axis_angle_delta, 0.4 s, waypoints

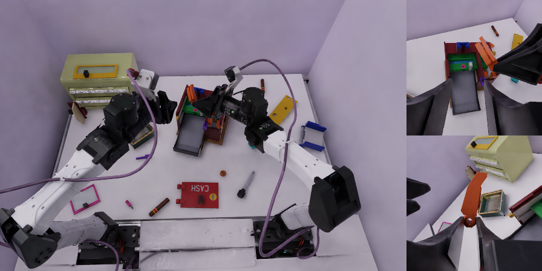R 350 -14 313, 58 81 -4, 66 -50 -55, 17. L 322 77 358, 85 -49 -18, -47 -87 17, 44. Camera -156 -6 958, 51 -3 -86, -4 -100 1

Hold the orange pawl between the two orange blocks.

right position: 0.2 0.9 1.4; rotation: 0.74 -0.46 0.48 3.4; gripper: 0.0
left position: 1.3 -1.6 1.5; rotation: -0.61 0.63 0.48 19.9; gripper: 4.3
